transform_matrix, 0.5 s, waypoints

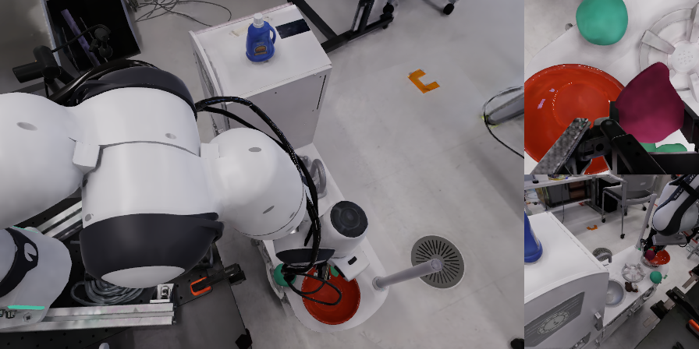R 584 -126 128, 0 -1 -100, 48 88 -1, 55. Camera 379 -239 1046, 14 39 -91, 94 -34 0
matrix: -0.875 0.483 -0.005 0.584 0.483 0.875 -0.015 -0.126 -0.003 -0.015 -1.000 0.128; gripper: 0.055

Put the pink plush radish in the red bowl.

matrix: -0.891 0.455 -0.004 0.576 0.455 0.891 0.001 -0.189 0.004 0.000 -1.000 0.128; gripper: 0.015
